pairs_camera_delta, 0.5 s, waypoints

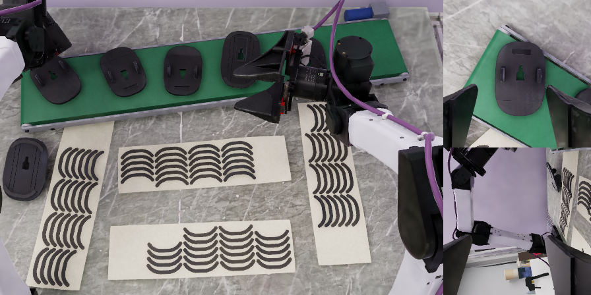R 36 -106 777, -97 -19 17, 4 53 85, 85. L -369 -177 871, -45 -19 87, 75 -60 26, 79. Camera 863, 2 -39 -92

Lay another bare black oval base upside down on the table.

R: position x=+0 y=+0 z=+0 rotation rx=+0.0 ry=-0.1 rz=+0.1 grip=+1 | L: position x=+2 y=+6 z=+13 rotation rx=-0.8 ry=-0.8 rz=+0.6 grip=+1
